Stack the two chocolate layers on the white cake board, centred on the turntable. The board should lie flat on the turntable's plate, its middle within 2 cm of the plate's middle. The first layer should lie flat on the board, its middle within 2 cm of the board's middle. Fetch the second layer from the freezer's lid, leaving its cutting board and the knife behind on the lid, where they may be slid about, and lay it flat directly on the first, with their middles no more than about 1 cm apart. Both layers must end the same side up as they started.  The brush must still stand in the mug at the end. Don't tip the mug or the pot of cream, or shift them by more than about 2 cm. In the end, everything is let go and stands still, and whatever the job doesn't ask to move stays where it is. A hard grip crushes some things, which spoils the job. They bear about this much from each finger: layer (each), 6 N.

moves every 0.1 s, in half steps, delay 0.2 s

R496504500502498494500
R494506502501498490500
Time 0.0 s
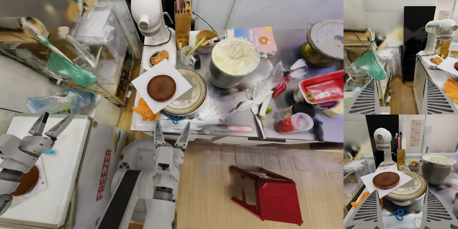C573 R493629284507536593600499494119e460575126 L361625295507536593600498493119e349573132

R484516505503494476492
R478522507504492466492
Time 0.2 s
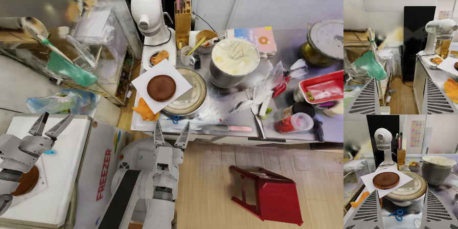C573 R492630284507535593600496494119e461575126 L361625295507536593600498493119e349573132

R469526510505490456486
R467528512507488449490
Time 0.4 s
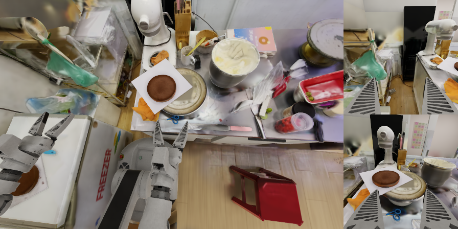C573 R491632285509534594599486496113e462575126 L361625295507536593600498493119e349573132

R463532514509486447487
R463532516509486447491
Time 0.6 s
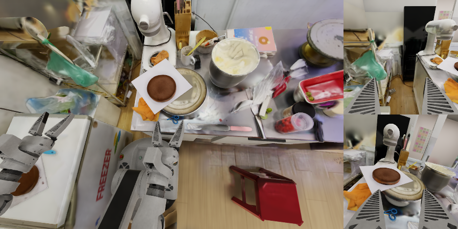C573 R488635285511531594595469499102e465576126 L361625295507536593600498493119e349573132

R463530516507486447487
R463530516507486447491
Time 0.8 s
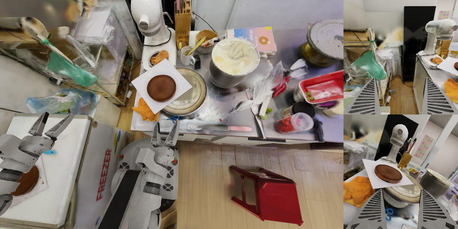C573 R484638286512526596587451502093e467579127 L361625295507536593600498493119e349573132

R467534514507488447487
R467536514509488447491
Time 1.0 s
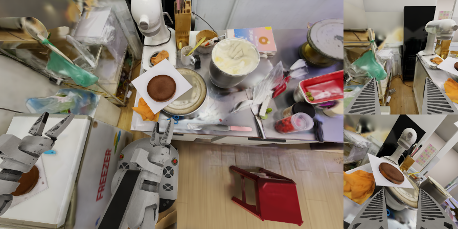C573 R480641288512521597576435505084e469583128 L361625295507536593600498493119e349573132

R469534514509488447486
R469534514507488447490
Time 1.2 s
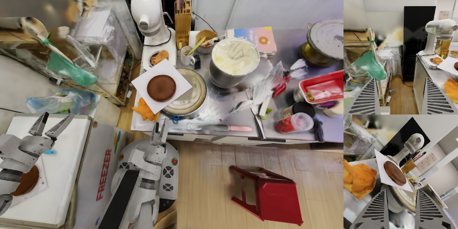C573 R476644289511517598562422506075e470587131 L361625295507536593600498493119e349573132

R469534516507490447486
R469534516507490447491
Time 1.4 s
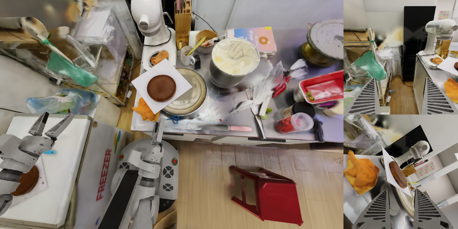C573 R473648290509512599545411506065e471591134 L361625295507536593600498493119e349573132

R473528514507490451490
R477524513505492458494
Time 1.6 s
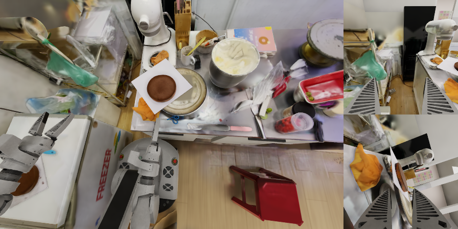C573 R469652291507508599527404506055e471595137 L361625295507536593600498493119e349573132

R485516511504494472494
R492508508503496484500
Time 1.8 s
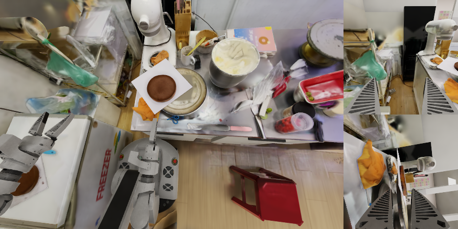C573 R466655291504505600510401505049e470598140 L361625295507536593600498493119e349573132

R496502504502498492500
hold
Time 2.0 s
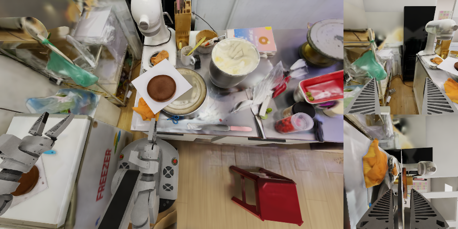C573 R465657292503504600502400504045e470600142 L361625295507536593600498493119e349573132

hold
R498496502
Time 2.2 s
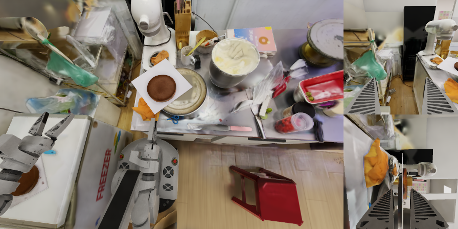C573 R464657292502504600500400504045e470600142 L361625295507536593600498493119e349573132

R498496502
hold
hold
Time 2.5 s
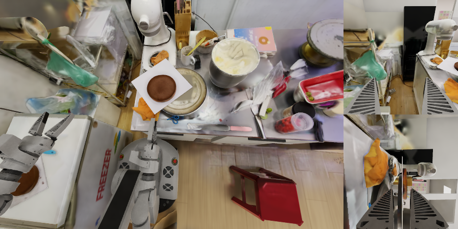C573 R464657293502503600499400503045e470600142 L361625295507536593600498493119e349573132

hold
R501500514502500500494
R502500526502500500494
R503500546500500500488
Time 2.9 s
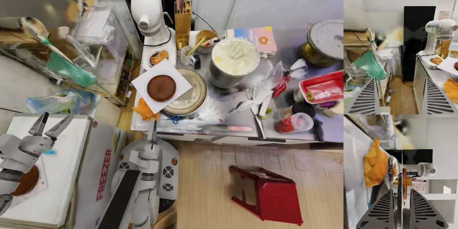C573 R464657293502503600499400503043e470601142 L361625295507536593600498493119e349573132

R503500558498502502490
R503496552500502502490
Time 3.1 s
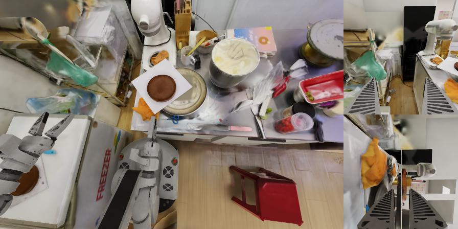C573 R464657296502503600499400503036e470603144 L361625295507536593600498493119e349573132

R500498540502500500495
R499500522500500500474
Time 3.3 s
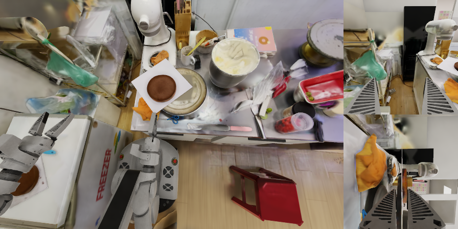C573 R465656302503503600499400503027e470605147 L361625295507536593600498493119e349573132

R500500508500500500476
R500500502500500500495
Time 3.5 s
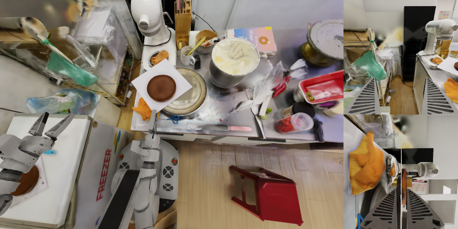C573 R465656305503503600499400503014e470607149 L361625295507536593600498493119e349573132

hold
hold
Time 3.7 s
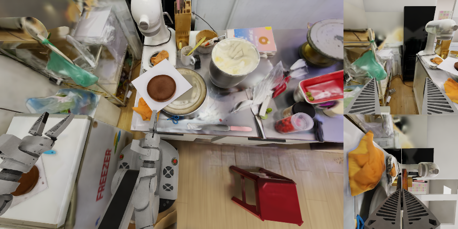C573 R465656306503503600499400503002e470607150 L361625295507536593600498493119e349573132

hold
R514500495
R527502490
R549502481
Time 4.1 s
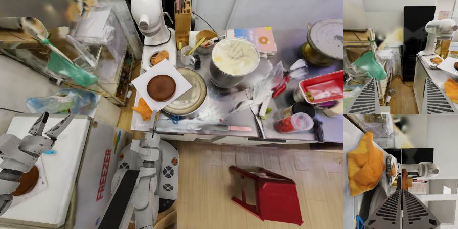C573 R465656306503503600499400503002e470607150 L361625295507536593600498493119e349573132

R561502474
R564502472
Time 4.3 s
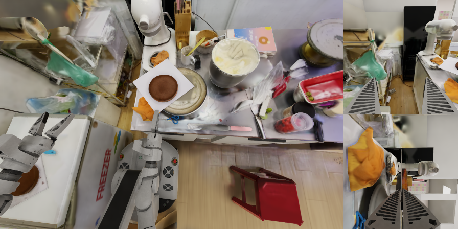C573 R469656305503502600499400502002e472607149 L361625295507536593600498493119e349573132

R562502472
R562502472
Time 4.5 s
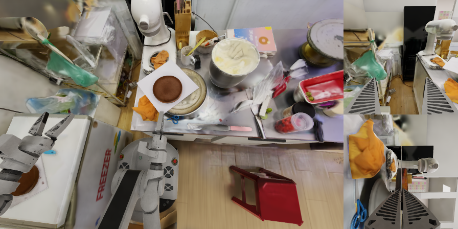C573 R476656303503502600499400502002e475606148 L361625295507536593600498493119e349573132

R562502472
R549502477
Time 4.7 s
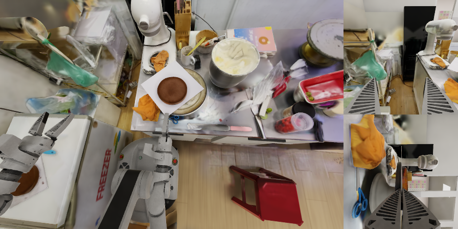C573 R483656300503502600499400502002e479604146 L361625295507536593600498493119e349573132

R537500482
R517500487498498502514
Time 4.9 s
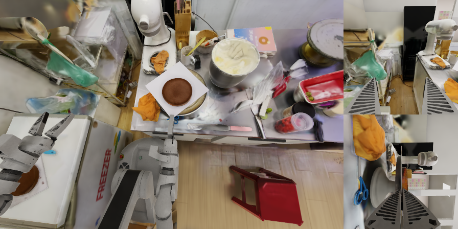C573 R489656298503502600499400502002e482603145 L361625295507536593600498493119e349573132

R506502494500498502514
R500502496500500502511
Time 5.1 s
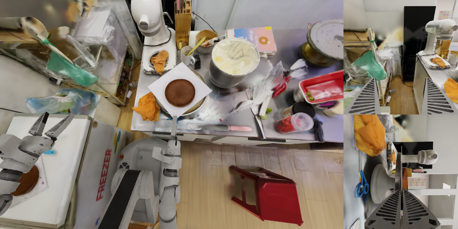C573 R492656297503503600499400503003e484602144 L361625295507536593600498493119e349573132

hold
hold
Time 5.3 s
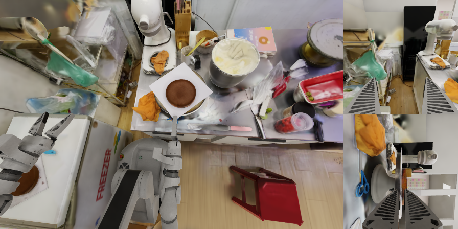C573 R492656296502502600499400503013e485602144 L361625295507536593600498493119e349573132

hold
hold
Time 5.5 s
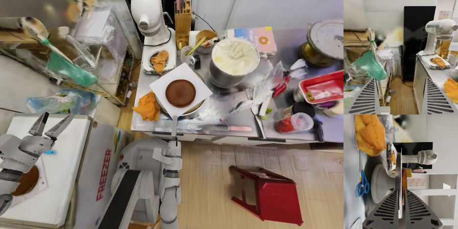C573 R492656296502502600499400502014e485602144 L361625295507536593600498493119e349573132

R501502486
R500502472
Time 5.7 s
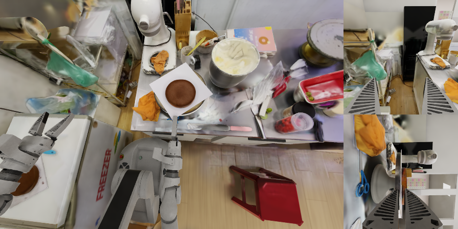C573 R492656296502502600500400502014e485602144 L361625295507536593600498493119e349573132

R499496452500500500510
R498492440500500500510
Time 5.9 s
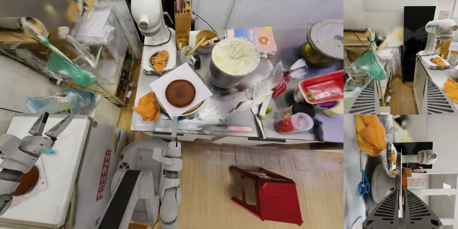C573 R492656295502503600500400503014e485601143 L361625295507536593600498493119e349573132

R499474452498500498516
R500456470498500498512
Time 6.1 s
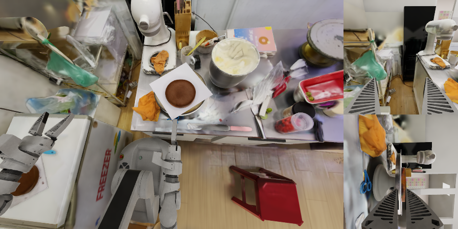C573 R492655290503502600500400502020e485598140 L361625295507536593600498493119e349573132

R508456498496492498515
R517464515492486498510
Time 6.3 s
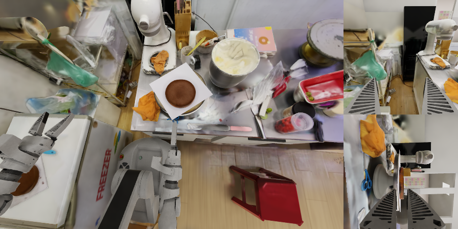C573 R492652286503503600500400503030e486594137 L361625295507536593600498493119e349573132

R522478537488478499511
R527492550484472499508
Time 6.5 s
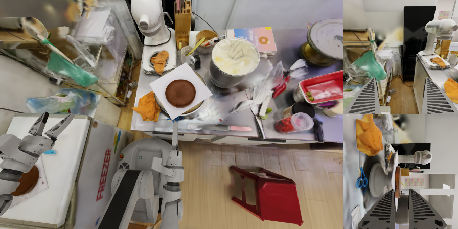C573 R494648287500504600499400504039e489591135 L361625295507536593600498493119e349573132

R527496556484470497510
R523496557484470497507
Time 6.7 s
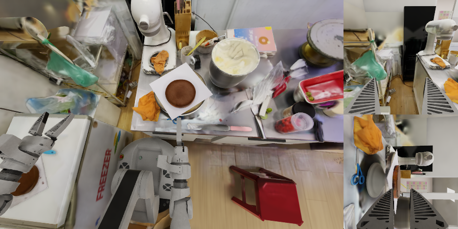C573 R498646291493509599498400509045e498589136 L361625295507536593600498493119e349573132

R523498551486472499508
R521496547488476499506
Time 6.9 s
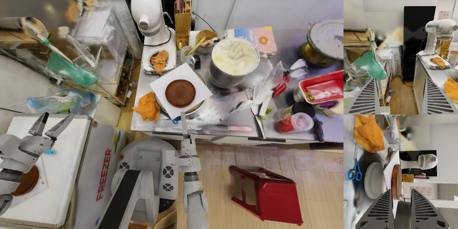C573 R502645297484515598497401515051e508588140 L361625295507536593600498493119e349573132

R512500531490484499505
R505500520494488498500
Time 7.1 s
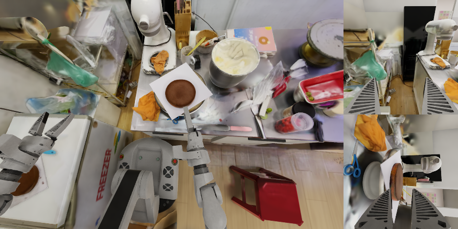C573 R506645302476520595495402519055e516587146 L361625295507536593600498493119e349573132

R503500510498494498500
R500500506
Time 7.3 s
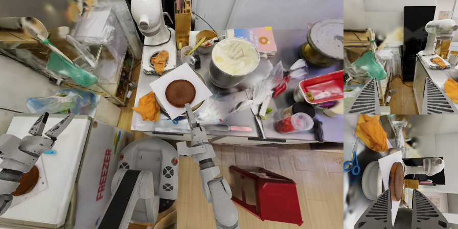C573 R507645305471523593494403522057e521586149 L361625295507536593600498493119e349573132

hold
hold
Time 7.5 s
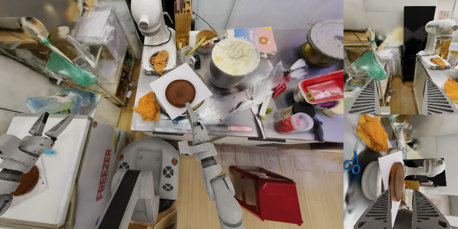C573 R507645305470523592493403522058e522586151 L361625295507536593600498493119e349573132

hold
hold
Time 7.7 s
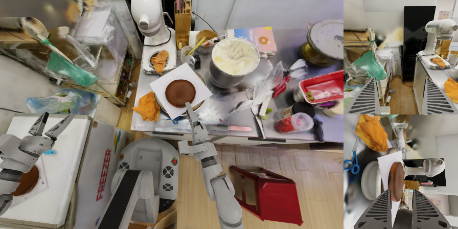C573 R507645306470523592493403522058e522586151 L361625295507536593600498493119e349573132

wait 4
R494500498500506500500 L489502491498504502500
R486500497500512500500 L479504483496506504500
R474498502500520502500 L458506462490514507500
R468500504500526502500 L436508444485520511500
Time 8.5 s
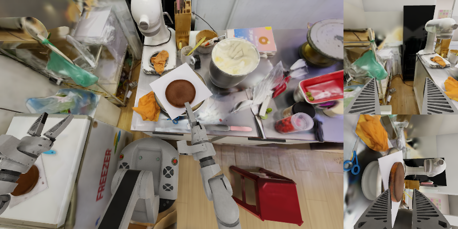C573 R506645306472524593493403523058e521587150 L359626294508537592600499492119e348571131

R481492523502518502500 L419516427479526513492
R496486538504508500500 L411522415477528515492
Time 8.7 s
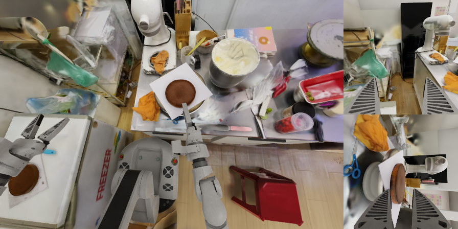C573 R502647305479525595495403524058e516589147 L353626290512541590599503486119e346566130

R498490538 L404528412475530518492
R498494534 L405522414477530515495e445422511
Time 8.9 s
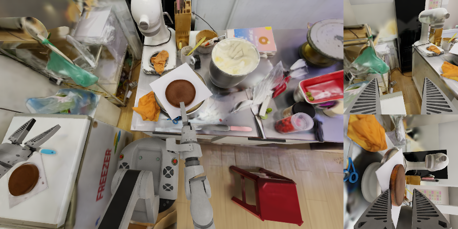C573 R501646308484524596496403524058e513591147 L344627283518548586597507476112e343557128

R500496532 L405522416477530515493
R498496532 L403522414477532517495
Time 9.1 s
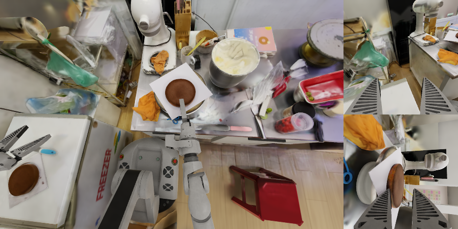C573 R500646311484524596496403523058e513594149 L334629274523557579593510465107e339549128

R498494526 L401520414477532517493
R499494520 L399520416477530517495
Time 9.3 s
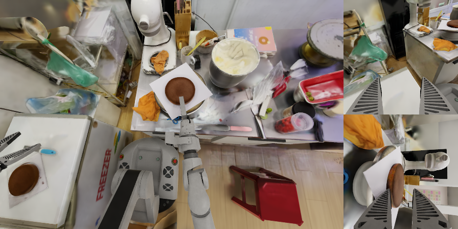C573 R500646314484524596496403523058e513596151 L324631265528565571588513454101e333542130

R497486484500498502500 L397520416477530517493
R495476450500496502500 L397520416477532517495
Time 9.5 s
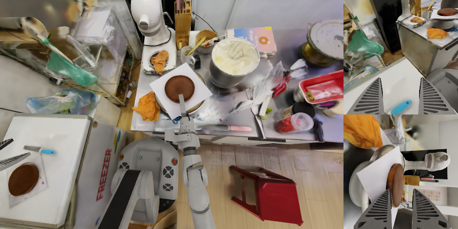C573 R500645317484523596495403523058e513597152 L314633256531572562581514444096e327538133

R463472414502480504500 L397520416477532517493
R438474396502468504500 L397518416477532517500e436444564
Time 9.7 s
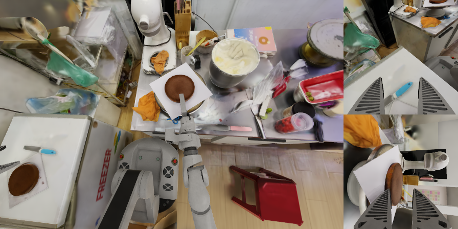C573 R500643315484523596495403522058e514595151 L303635247532579553574514434091e322535137

R427482394502464504500 L397518416477532517493e436438572
R428484400502466504500 L398518410475532518500
